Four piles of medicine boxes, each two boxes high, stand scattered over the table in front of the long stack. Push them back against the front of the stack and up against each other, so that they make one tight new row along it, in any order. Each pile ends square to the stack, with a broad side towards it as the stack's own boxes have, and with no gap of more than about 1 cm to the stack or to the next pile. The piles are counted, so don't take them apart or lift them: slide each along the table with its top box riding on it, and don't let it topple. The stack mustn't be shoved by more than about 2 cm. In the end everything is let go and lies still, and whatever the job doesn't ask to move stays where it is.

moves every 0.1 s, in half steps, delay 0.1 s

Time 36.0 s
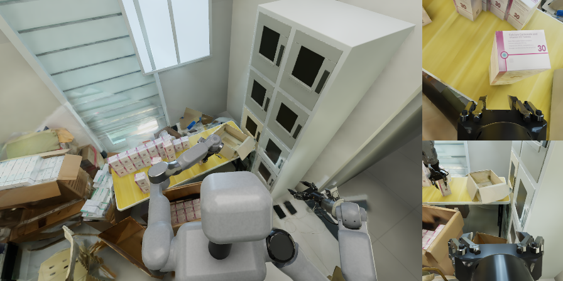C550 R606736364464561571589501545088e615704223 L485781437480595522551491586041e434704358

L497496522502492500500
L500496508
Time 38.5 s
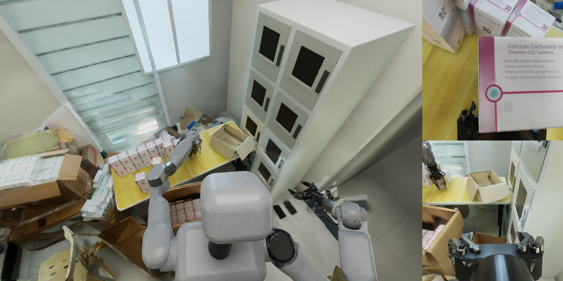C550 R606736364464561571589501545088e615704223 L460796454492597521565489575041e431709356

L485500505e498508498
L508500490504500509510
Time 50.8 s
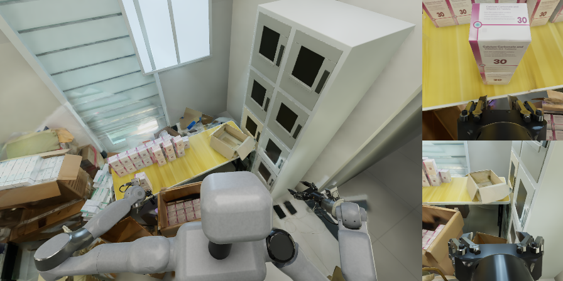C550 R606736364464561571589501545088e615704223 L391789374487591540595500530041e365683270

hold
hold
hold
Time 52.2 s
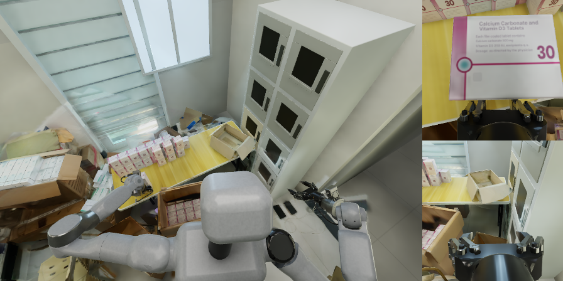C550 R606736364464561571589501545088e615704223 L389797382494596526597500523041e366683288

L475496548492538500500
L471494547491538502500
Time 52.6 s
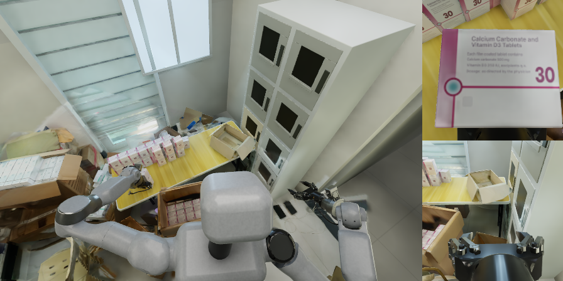C550 R606736364464561571589501545088e615704223 L387797390503598521600498494041e370672302

L482498545499538504500
L492498547500538502500e538470568
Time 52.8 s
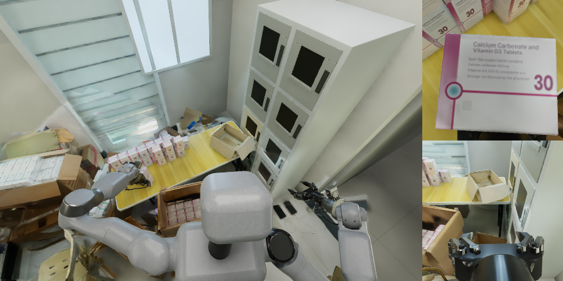C550 R606736364464561571589501545088e615704223 L385797394505598520598499479041e373669308

L498500545500514500500e537472563
L499496543499490504500
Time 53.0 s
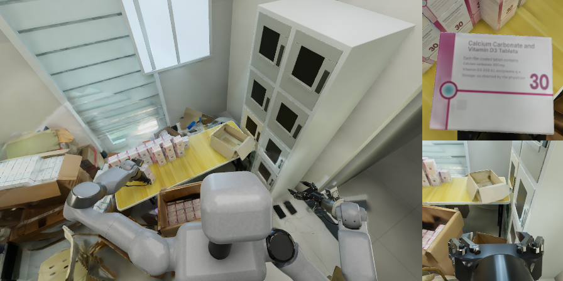C550 R606736364464561571589501545088e615704223 L386797399508598519595499468041e376667314

L509498543502472502500
L519500543502464500500
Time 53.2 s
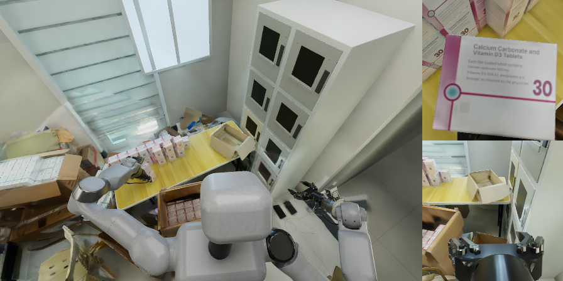C550 R606736364464561571589501545088e615704223 L386797403505598519597500475041e378666318

L519500543500460500500e531494546
L516498547500460500500e539488554
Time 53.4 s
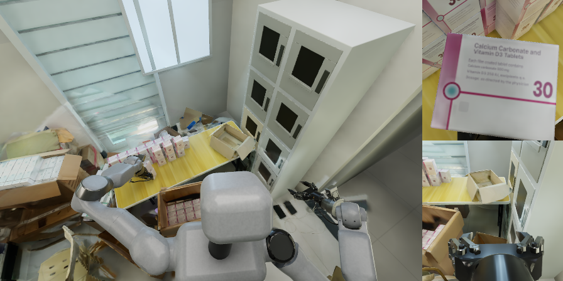C550 R606736364464561571589501545088e615704223 L388797407503598520599499489041e380667322

L506496548502460502500
L500496547502460502500
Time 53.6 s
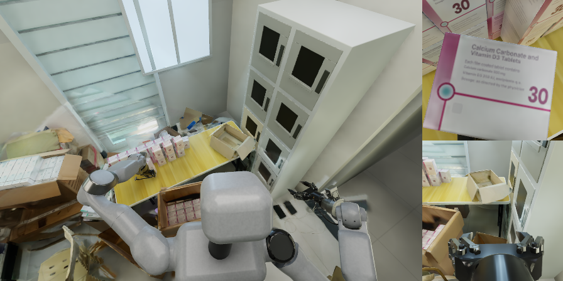C550 R606736364464561571589501545088e615704223 L390797411500598520600499504041e384666327

L502498548502460500500
L501496553502460500500e536510543
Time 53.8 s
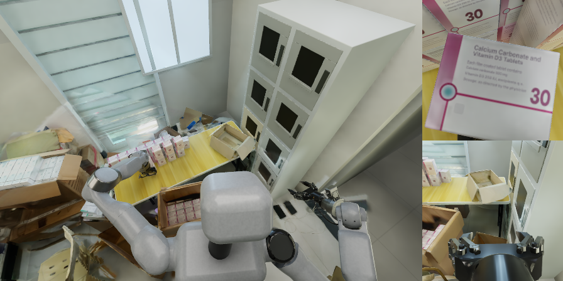C550 R606736364464561571589501545088e615704223 L390797415496598519598500519041e387667330

L495498550502462500500e531518537
L489498549502464502500
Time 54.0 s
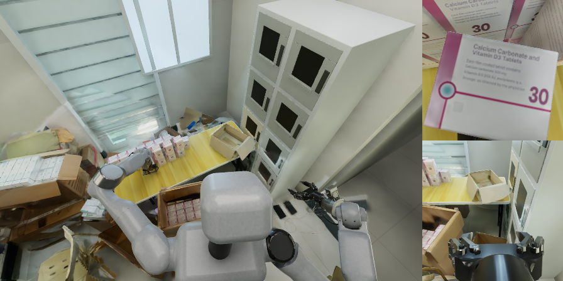C550 R606736364464561571589501545088e615704223 L391797420494598519594499533041e390669334

L488498536502476500500
L490496528502490500500e499530504
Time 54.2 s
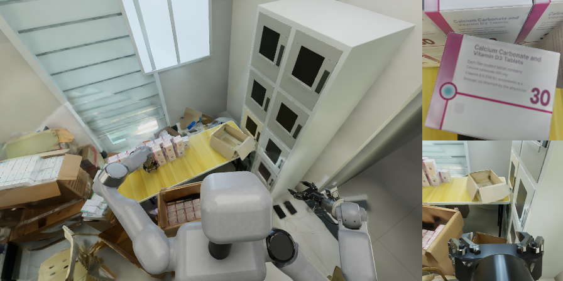C550 R606736364464561571589501545088e615704223 L390797424492598518590500544041e392671337

L490498516e487530493
L495500511
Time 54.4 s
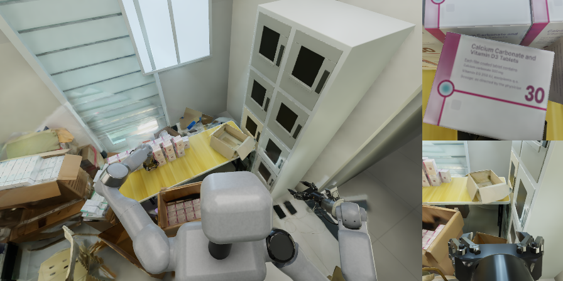C550 R606736364464561571589501545088e615704223 L389797426490598518589500546041e392673337

L500498498506506501500
L503496486509512504500
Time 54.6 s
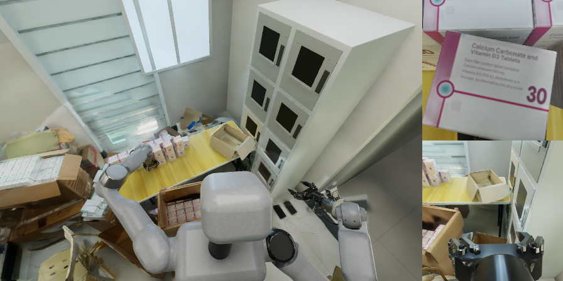C550 R606736364464561571589501545088e615704223 L388797426491598519589500545041e391675336

L500492471517524506500e446488437
L495490466525536509500e434488416
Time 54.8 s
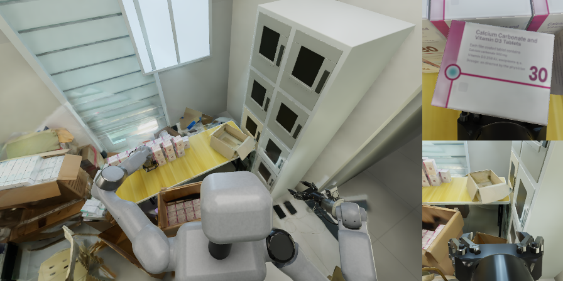C550 R606736364464561571589501545088e615704223 L388796425489596524592500540041e387673332

L489490465527538506500
L490488469526538504500
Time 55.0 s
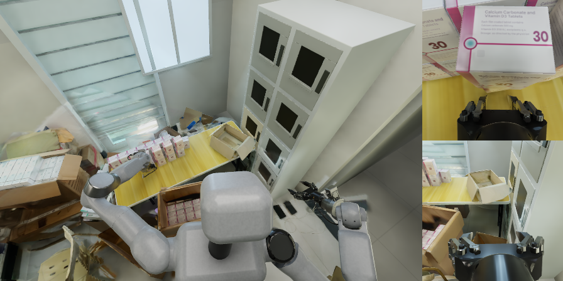C550 R606736364464561571589501545088e615704223 L386795422489593535596501527041e381673324

L485490476518526502500
L489494483512516501500
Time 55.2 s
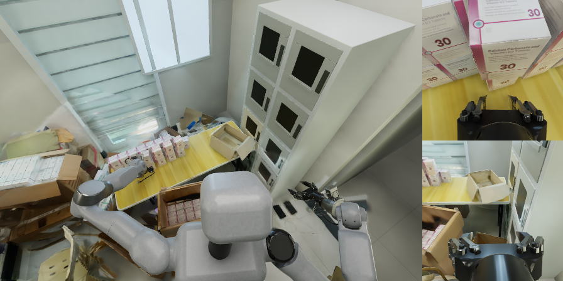C550 R606736364464561571589501545088e615704223 L384794419493590544599501515041e376672316

L497494497508508500500
hold
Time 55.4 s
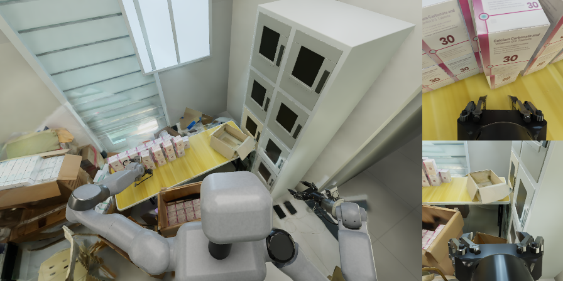C550 R606736364464561571589501545088e615704223 L383794418495588548600500510041e374672312

hold
hold
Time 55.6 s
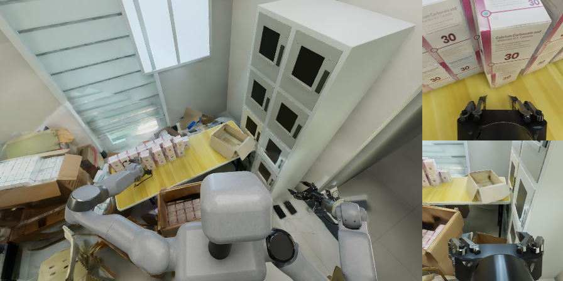C550 R606736364464561571589501545088e615704223 L383793417495588548600500510041e374672312

hold
hold
hold
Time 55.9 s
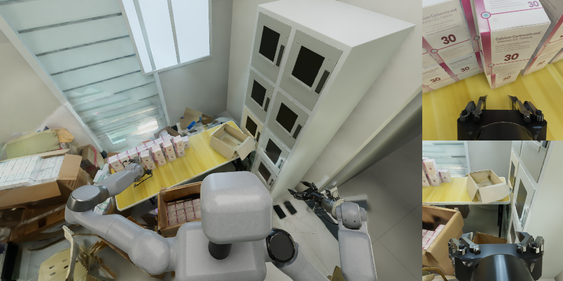C550 R606736364464561571589501545088e615704223 L383793418495587548600500509041e374672312

hold
L497504505500508500500
L491506512502518500500
L474512523504532501500
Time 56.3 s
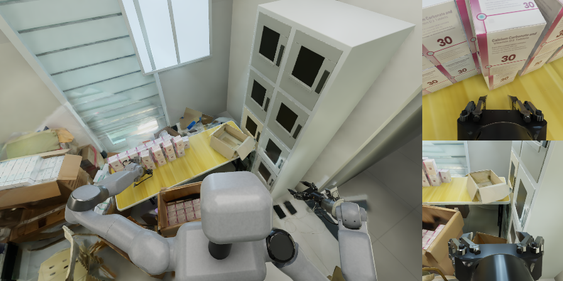C550 R606736364464561571589501545088e615704223 L384793418497587549600499507041e374672312

L468518532506544501500
L472516533505534503500
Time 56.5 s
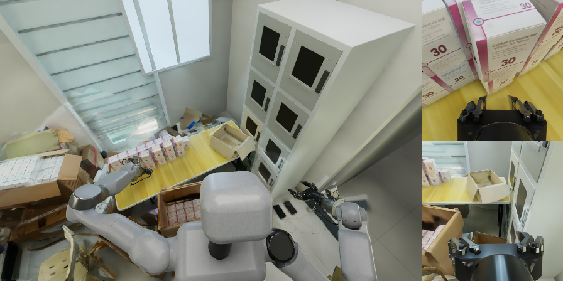C550 R606736364464561571589501545088e615704223 L383794421507586551599499489041e375673314

L488512528503520503500
L509506523502510500500
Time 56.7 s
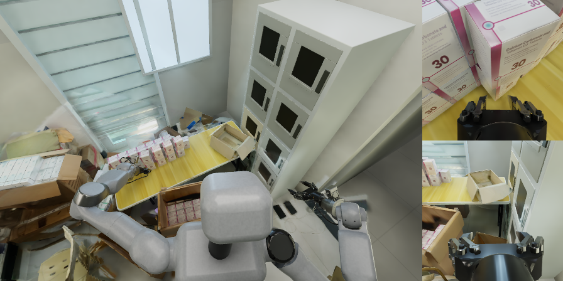C550 R606736364464561571589501545088e615704223 L381796424511585551598500479041e376674317

L515504518
L523502515e503510507
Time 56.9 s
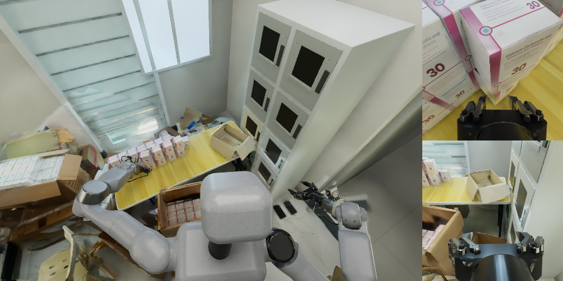C550 R606736364464561571589501545088e615704223 L382796426512585551597500476041e377675319

L529500517e503510507
L530500515500498498500
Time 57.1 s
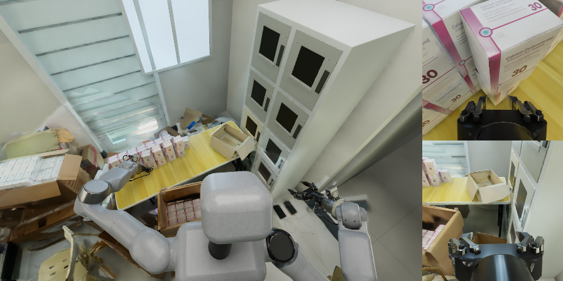C550 R606736364464561571589501545088e615704223 L384796428512585551597501476041e377676320

L531500515
L532500513
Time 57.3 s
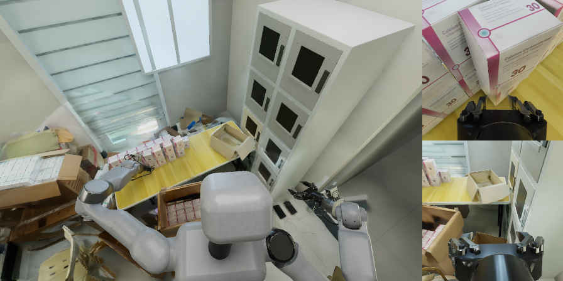C550 R606736364464561571589501545088e615704223 L386796429512585552597500477041e378676320

L536500514
L534502514500498500500
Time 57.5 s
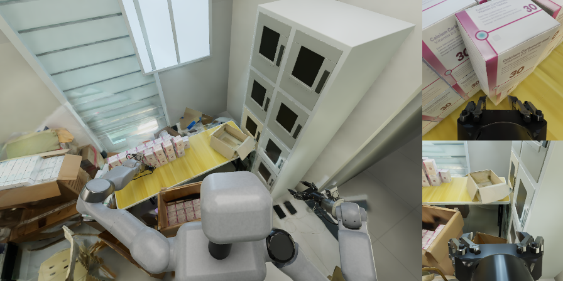C550 R606736364464561571589501545088e615704223 L389796430512585552597500477041e379676322

L532502513
L526500512
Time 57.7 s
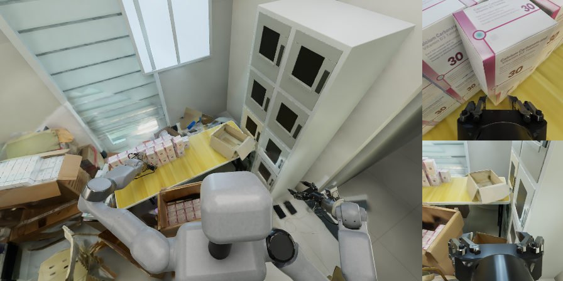C550 R606736364464561571589501545088e615704223 L391796432511585552598501478041e379676323

L515500514
L508500510
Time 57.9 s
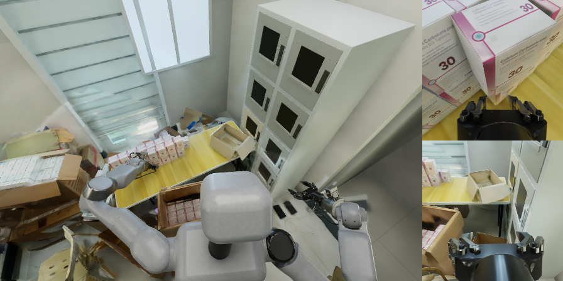C550 R606736364464561571589501545088e615704223 L393796433511585552598501478041e380676324

L505500505
L503500503
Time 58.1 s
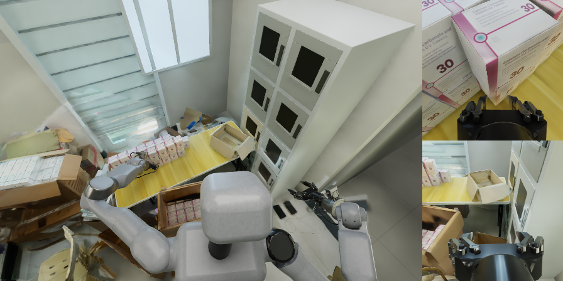C550 R606736364464561571589501545088e615704223 L393796433511585552597501478041e380677324

L503500503
L503500503
L503500503
L503500503
L503500503
hold
L498498498500500500517
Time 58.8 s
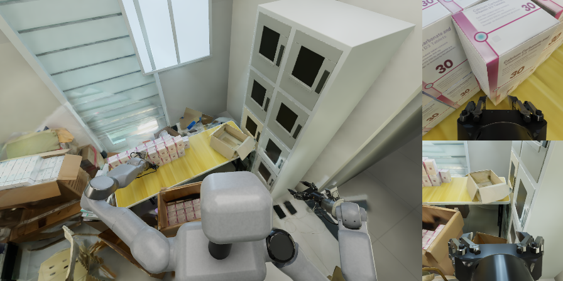C550 R606736364464561571589501545088e615704223 L393797433511585552598501478041e381677325

L493496492500500500517
L494490480500498500525
